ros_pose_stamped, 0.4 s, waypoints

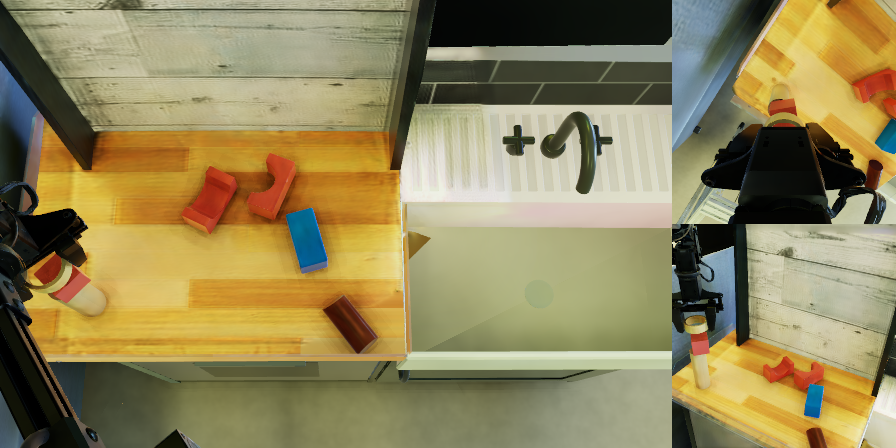R 286 241 241, 0 0 -100, 62 -78 0, 40. Camera 150 3 817, 30 -1 -95, 2 -100 1
pose: {position: {x: 0.2862, y: 0.2411, z: 0.2407}, orientation: {x: 0.944, y: 0.329, z: 0.000, w: 0.002}}
gripper: {position: 0.0401}

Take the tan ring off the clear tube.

pose: {position: {x: 0.2776, y: 0.2223, z: 0.2490}, orientation: {x: 0.943, y: 0.334, z: 0.001, w: 0.001}}
gripper: {position: 0.0293}
